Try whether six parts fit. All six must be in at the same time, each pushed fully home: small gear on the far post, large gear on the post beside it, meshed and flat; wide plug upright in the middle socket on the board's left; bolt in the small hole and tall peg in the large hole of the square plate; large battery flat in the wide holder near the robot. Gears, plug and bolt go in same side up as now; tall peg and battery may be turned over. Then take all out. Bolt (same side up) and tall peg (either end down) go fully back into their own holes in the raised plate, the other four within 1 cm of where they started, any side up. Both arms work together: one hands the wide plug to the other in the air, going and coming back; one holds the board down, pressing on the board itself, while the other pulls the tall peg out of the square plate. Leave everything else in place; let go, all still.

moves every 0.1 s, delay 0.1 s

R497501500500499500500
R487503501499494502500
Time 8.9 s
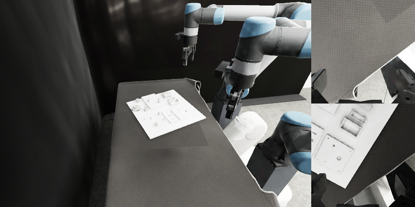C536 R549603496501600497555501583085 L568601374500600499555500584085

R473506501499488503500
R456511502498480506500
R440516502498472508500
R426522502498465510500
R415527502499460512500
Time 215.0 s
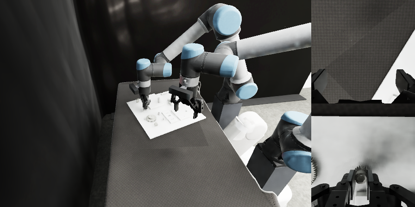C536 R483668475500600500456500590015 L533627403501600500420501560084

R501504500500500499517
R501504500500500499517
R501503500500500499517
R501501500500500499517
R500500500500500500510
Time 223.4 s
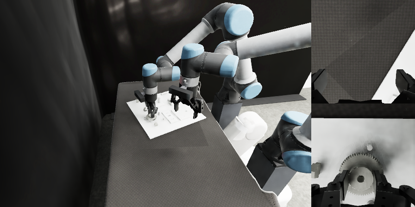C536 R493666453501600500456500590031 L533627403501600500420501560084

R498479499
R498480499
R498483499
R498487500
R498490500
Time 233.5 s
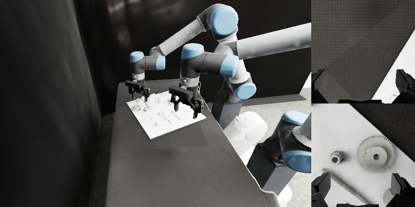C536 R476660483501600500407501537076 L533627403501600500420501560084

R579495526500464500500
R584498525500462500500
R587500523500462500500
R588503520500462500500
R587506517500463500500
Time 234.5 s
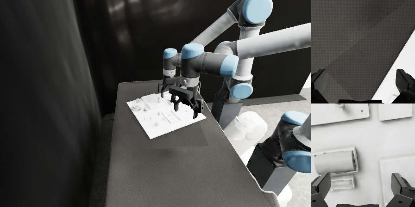C536 R523660493500600500406500466076 L533627403501600500420501560084

R527506503500489499500
R516504502500494499500
R509503501
R505502501
R503502501
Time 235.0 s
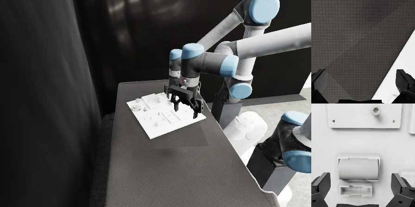C536 R531661494500600500410500456076 L533627403501600500420501560084

R502502501
R502502501
hold
hold
hold
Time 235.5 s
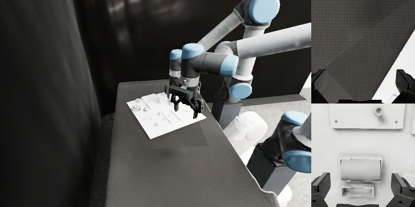C536 R531661494501600500410501455076 L533627403501600500420501560084

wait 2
R500504500
R500509500
R501513500
R501516500
R501514500
R501512500
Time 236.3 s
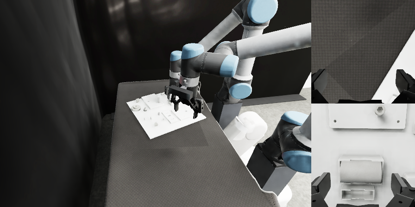C536 R531664494501600500410501456076 L533627403501600500420501560084

R501510500
R501508500
R501508500
R501506500
R500504500
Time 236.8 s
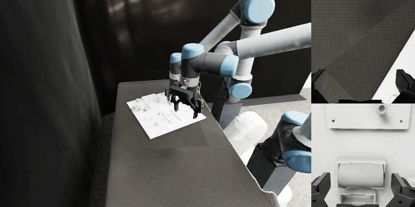C536 R532666494501600500410501456076 L533627403501600500420501560084

R500503500
hold
R500501499500500500460
R500501499500500500460
R500500499500501500460
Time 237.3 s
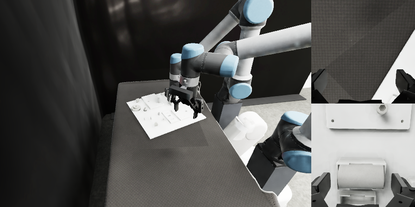C536 R532667494501600500410501456076 L533627403501600500420501560084

hold
R500500500500500500460
R501499500500500500460
R501499500500500500460
R501499500500500500460
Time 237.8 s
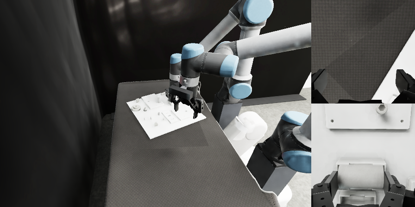C536 R532667494501600500410501456054 L533627403501600500420501560084

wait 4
R500499500
R499499500
hold
R498498500
R498497500
R498496500
R498495500
R498494500
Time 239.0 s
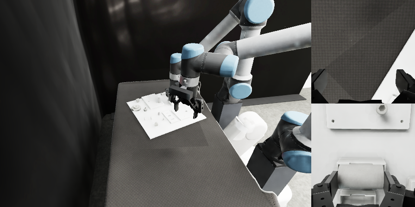C536 R532667494501600500410501456054 L533627403501600500420501560084

R497494500
R497494500
R497493500
R497493500
R497493500
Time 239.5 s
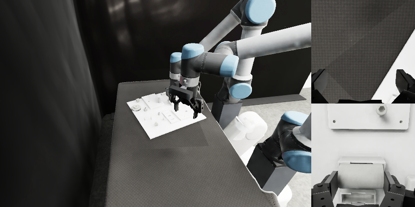C536 R532665494501600500410501456054 L533627403501600500420501560084

R497493500
R497490500
R496487500
R496485500
R496483500
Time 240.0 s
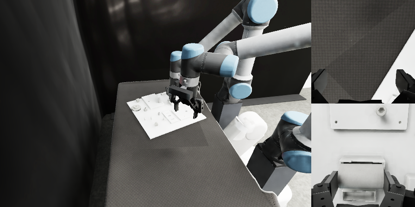C536 R532663494501600500410501456054 L533627403501600500420501560084

R496486500
R496490500
R497493500
R497496500
R497497500
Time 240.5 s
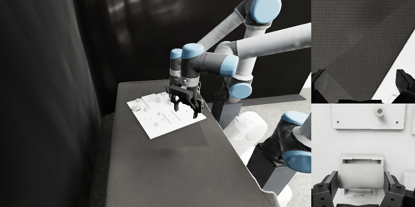C536 R532660494501600500410501456054 L533627403501600500420501560084

R496497500
R497498500
R497498500
hold
hold
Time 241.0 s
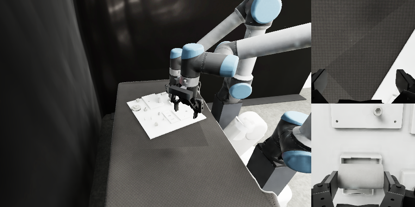C536 R531659494501600500410501456054 L533627403501600500420501560084

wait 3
R488501520
R467501559
R458502580
R463502572
R475502553
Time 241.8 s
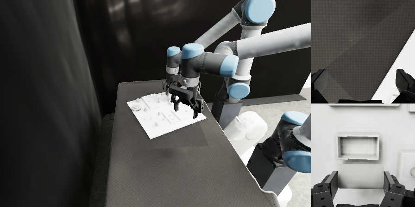C536 R525659504500600500410500456054 L533627403501600500420501560084

R487502531
R494502516
R498502508
R500502504
R500501502
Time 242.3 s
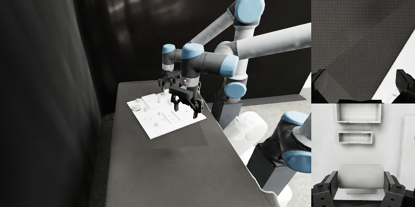C536 R521659514500600500410500456054 L533627403501600500420501560084

hold
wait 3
R501504499
R501508499
R501513499
R501516499
